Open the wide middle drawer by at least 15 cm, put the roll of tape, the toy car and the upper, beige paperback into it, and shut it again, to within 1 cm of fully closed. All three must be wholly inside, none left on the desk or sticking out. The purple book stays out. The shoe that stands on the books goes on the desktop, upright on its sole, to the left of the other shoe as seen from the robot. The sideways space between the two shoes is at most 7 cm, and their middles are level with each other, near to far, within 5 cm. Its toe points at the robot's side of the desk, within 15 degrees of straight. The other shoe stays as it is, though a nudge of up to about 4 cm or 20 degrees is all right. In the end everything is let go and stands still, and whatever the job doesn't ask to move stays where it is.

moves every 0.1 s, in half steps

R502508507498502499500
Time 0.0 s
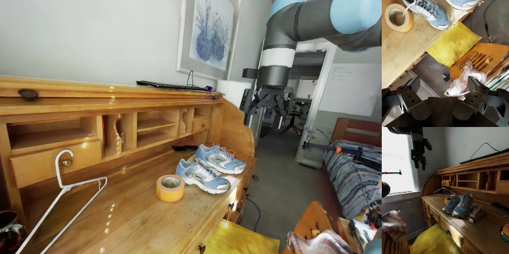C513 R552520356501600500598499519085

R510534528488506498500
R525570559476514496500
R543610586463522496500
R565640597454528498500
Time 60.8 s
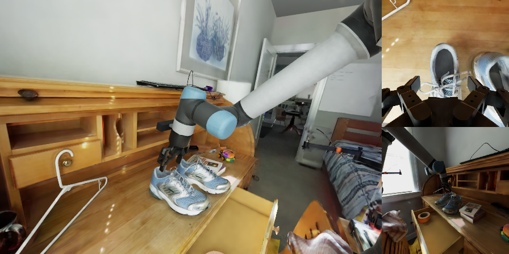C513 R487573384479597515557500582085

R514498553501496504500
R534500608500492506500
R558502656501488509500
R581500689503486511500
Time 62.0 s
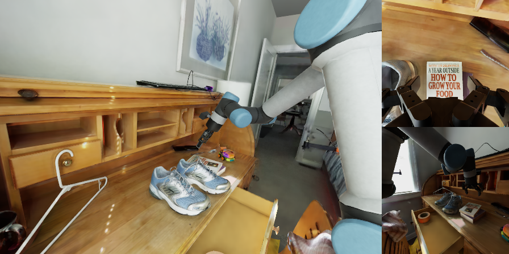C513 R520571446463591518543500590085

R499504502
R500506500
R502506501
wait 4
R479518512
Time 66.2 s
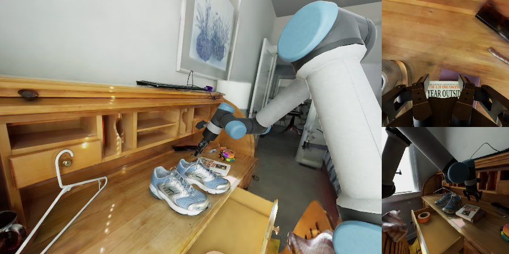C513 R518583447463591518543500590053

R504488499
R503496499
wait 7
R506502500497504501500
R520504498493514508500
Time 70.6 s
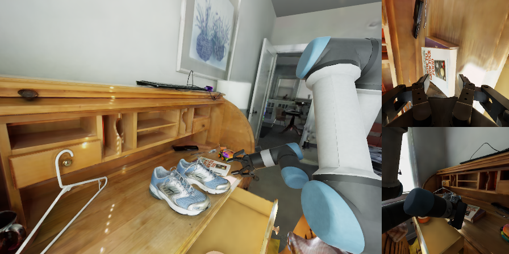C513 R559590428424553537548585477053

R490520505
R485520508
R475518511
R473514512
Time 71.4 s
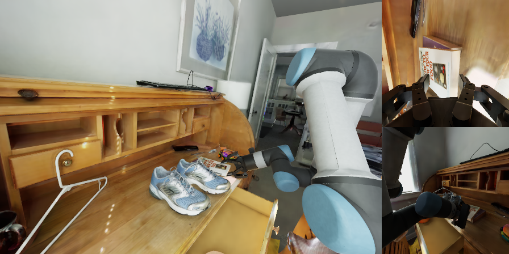C513 R552594431424553537548585477052

R508512496500500500483
R510504495500500500460
R505492497500500500463
R500478500500500500466
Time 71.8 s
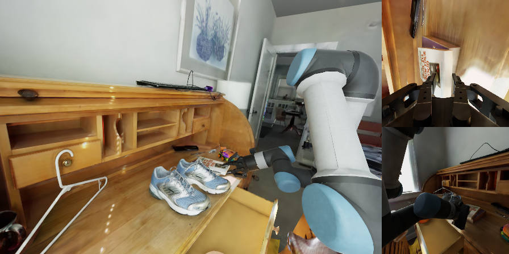C513 R553594430424553537548585477027

R498472499500500500473
R497466501500500500473
R496468499500500500474
R498472499500500500475
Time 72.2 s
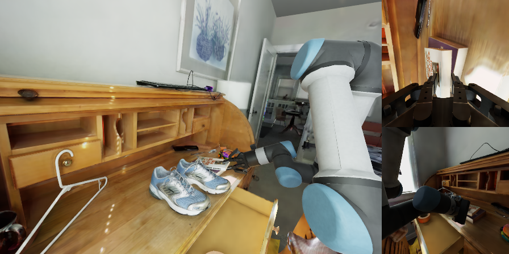C513 R553588430424553537548585477023

R494474500500500500476
R493472502498500499477
R491468503498500499478
R491468503
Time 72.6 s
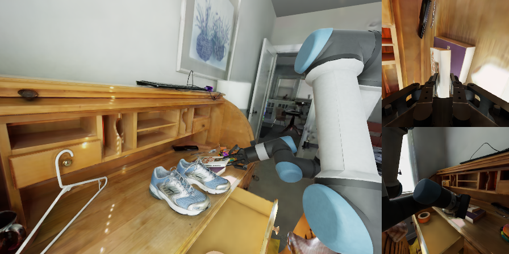C513 R552583431424553537548585476021

R491472503
R490472505
R487472506
R485470508
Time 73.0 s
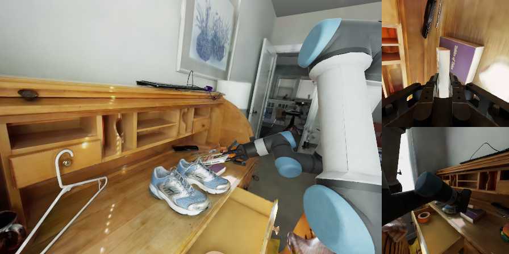C513 R550578431424553537548585476018

R485470508
R487472506
R497472503
R505472497
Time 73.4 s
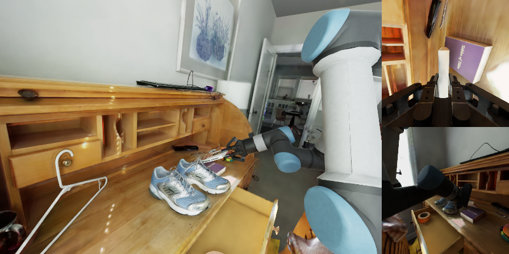C513 R549573432424553537548585476017

R509468497
R510468495
R512468496
R508478496
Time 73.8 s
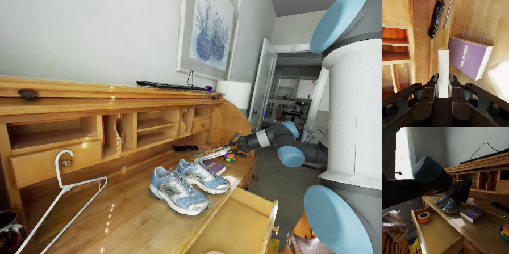C513 R551568431424553537548585476017

R503490499
hold
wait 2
R508494494
R518488489
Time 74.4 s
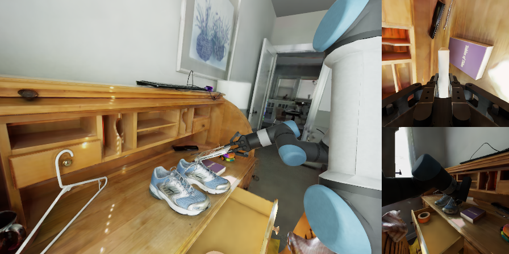C513 R552567431424553537548585476017

R528484486502500501490
R527484488
R527484488
R525484487499500502490
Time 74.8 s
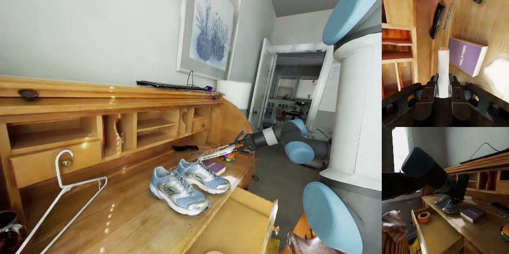C513 R556564429424553537548585477017

R528484486
R527484488
R518488491
R518490491502500501490
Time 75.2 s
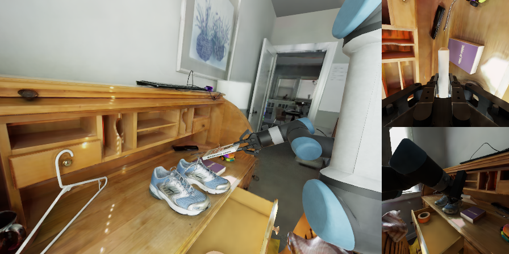C513 R561562427423553537547585477017

R520490490
R528486486
R526484485
R526484485501500503490
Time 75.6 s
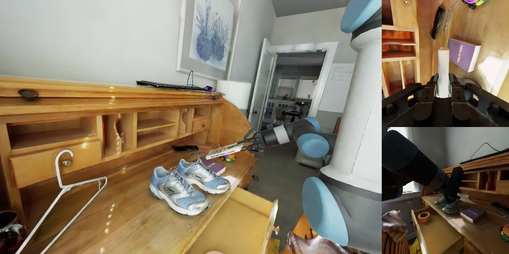C513 R565559424423552537547585477017

R527484488
R527484488
R525486487
R522488484500498500490
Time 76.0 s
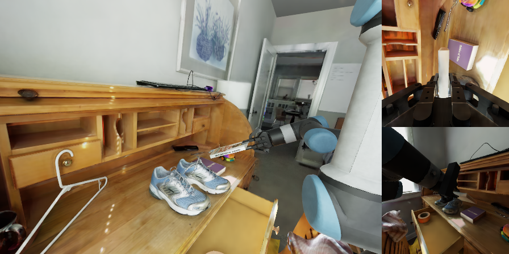C513 R570557422423551537546586477017

R521490480502496501490
R522490478502494501490
R522490478
R516492484499496502490
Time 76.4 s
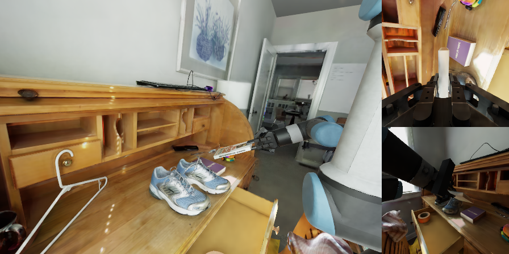C513 R574555418421551535546586479017

R513494481500486500490
R510498476500476500490
R512498470503470497490
R508502469503470499490
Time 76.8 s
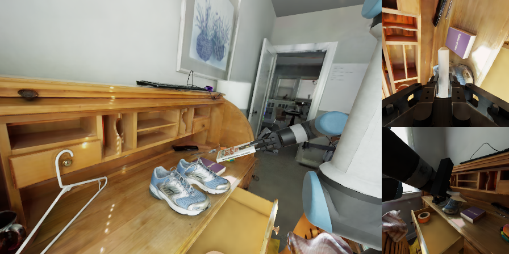C513 R575555413417551524549586486017

R506504468503468497490
R504506470501470498490
R501508471501470496490
R497510470501470498490
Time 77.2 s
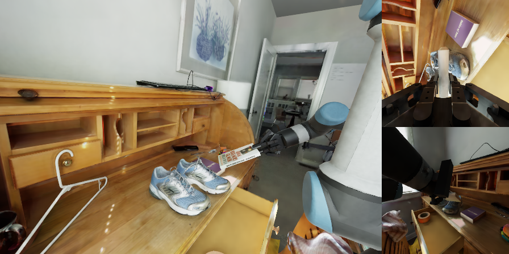C513 R576556407415552508551586496017

R495512471501468498490
R495512469501470498490
R495512471501470498490
R494512468501470498490
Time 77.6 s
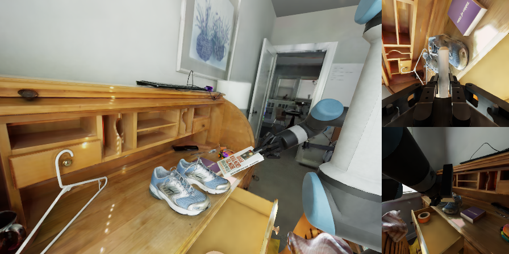C513 R575558402415552494552585505017

R493512470501468498490
R494512468501468498490
R495512469501468498490
R495514469501470498490
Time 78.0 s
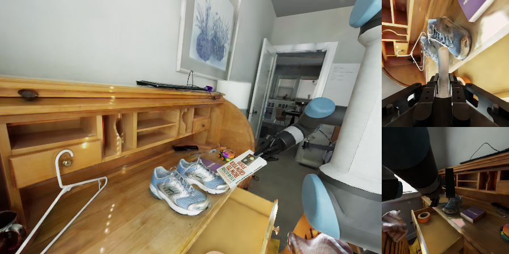C513 R574561396419553476551585517017

R495514469501470498490
R494514468501468498490
R495508482501480498490
R495510482501480498490
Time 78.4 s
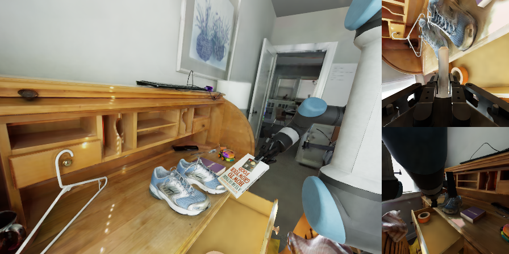C513 R573563391424554464548584525017

R496512480501478498490
R495518471499470497490
R496512480498480499490
R495514482500480500490
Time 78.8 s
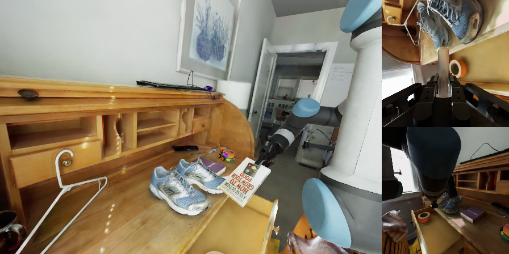C513 R572565387431555453545584531016

R496516480500480500490
R494522475501474498490
R496520480501478498490
R495520482501480498490
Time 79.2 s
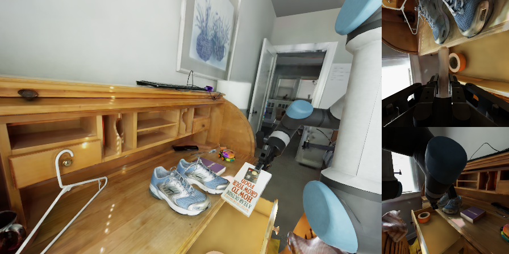C513 R571569383438556444541583538016

R495524484501484498490
R494526481501484498490
R494528481503486499490
R495522484501488498490
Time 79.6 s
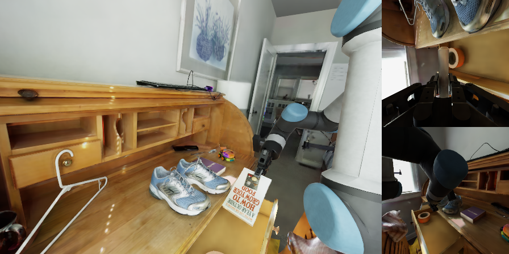C513 R570573380444557439538582542016

R494524485501492498490
R494526487
R494532487503496499490
R494532487
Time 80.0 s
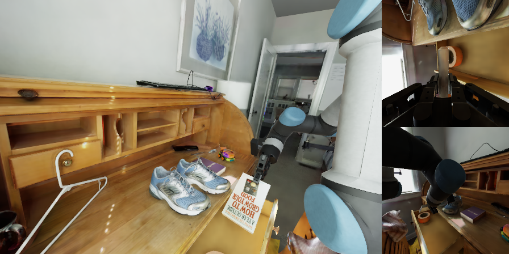C513 R569578378447558438538581544016

R494532487501494498490
R494532485
R494528487501494498490
R494528487
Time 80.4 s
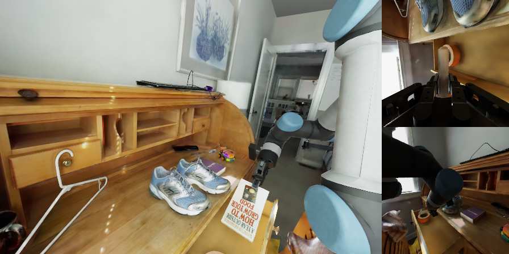C513 R568583376449559438537581546016

R493528489503496499490
R496532488
R495534490501496498490
R495534490
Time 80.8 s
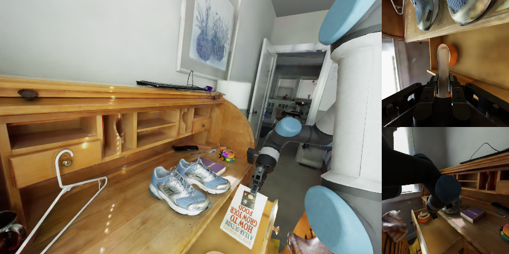C513 R567588375450560437537580548016

R493534489501494498490
R494532487
R494534487501496498490
R496522492
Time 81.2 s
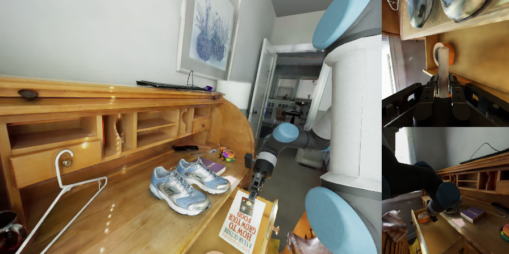C513 R566594373452561437537579549016

R497522495
R499526496
R497534495
R497534495
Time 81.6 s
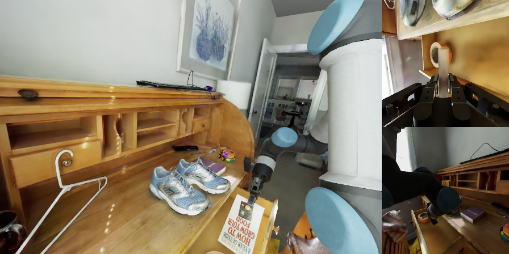C513 R566598373453561437537579549016

R497534495
R499534496
R499534496
R497534495
